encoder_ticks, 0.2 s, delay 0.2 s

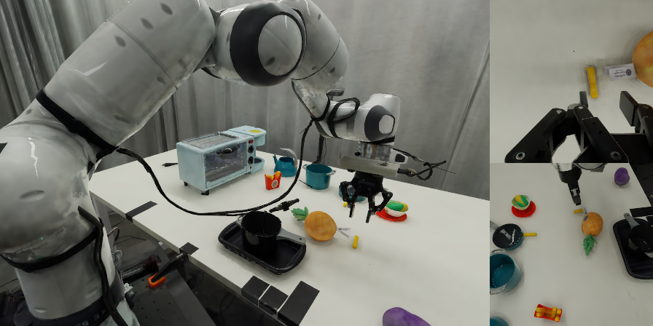R joints -12 48 5 -78 -10 114 -15, 671 -114 89, -21 -7 -97, -22 98 -2, 42. Camera 29 -383 494, 58 73 -36, 78 -62 -1
1913,2594,2109,1163,1931,3348,1877,42

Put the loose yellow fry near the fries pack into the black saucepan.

1920,2680,2118,1271,1916,3311,1816,42
